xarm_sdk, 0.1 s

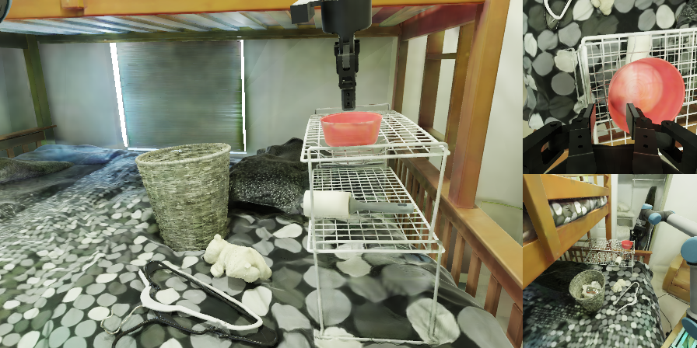R 728 -71 453, 23 7 -97, 76 61 22, 34. Camera 232 -476 511, 58 76 -30, 79 -61 -1
arm.set_servo_cartesian([728.4, -71.2, 453.5, 167.1, 5.0, 127.9])
arm.set_gripper_position(337)

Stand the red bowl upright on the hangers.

arm.set_servo_cartesian([734.6, -71.1, 419.1, 166.8, 4.2, 127.9])
